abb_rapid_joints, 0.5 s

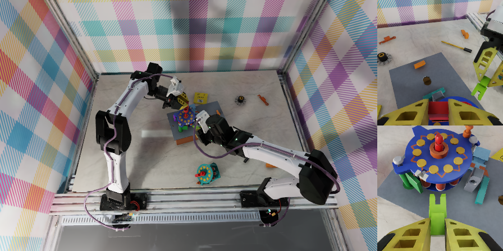R joints 49 75 48 -12 7 4, 270 -32 160, 60 49 -63, 65 -76 2, 11. L joints -18 118 108 -64 65 73, 367 26 227, -18 -90 -41, -98 20 0, 16. Camera -162 21 959, 49 -1 -87, -2 -100 -1
T_ROB_R: MoveAbsJ [48.9,75.2,47.5,-11.7,7.0,4.5], vmax, fine, tool0;
T_ROB_R: g_MoveTo 11.3;
T_ROB_L: MoveAbsJ [-18.1,117.6,108.0,-64.2,65.3,73.0], vmax, fine, tool0;
T_ROB_L: g_MoveTo 15.9;

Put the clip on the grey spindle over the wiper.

T_ROB_R: MoveAbsJ [48.3,75.4,47.8,-4.5,6.8,4.5], vmax, fine, tool0;
T_ROB_R: g_MoveTo 0.0;
T_ROB_L: g_MoveTo 0.0;
